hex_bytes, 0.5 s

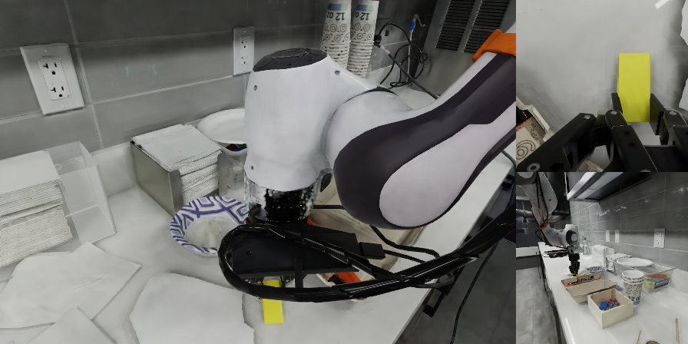R 35 404 306, 1 100 0, -100 1 -9, 29. Camera 422, 2 53 85, 100 -4 0

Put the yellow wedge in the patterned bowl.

73F86A5567F87F75D5FFF
